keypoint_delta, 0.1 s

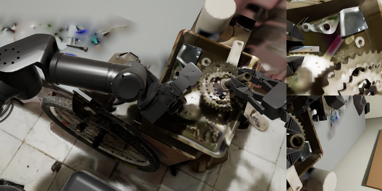R 272 611 252, -59 41 69, 75 -1 66, 29. L 124 769 251, 34 87 37, 67 5 -74, 30. Camera 1569, 1 95 31, 100 -1 0

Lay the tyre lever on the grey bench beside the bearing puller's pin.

R500500500522500519478500481 L502505502503501497497500504
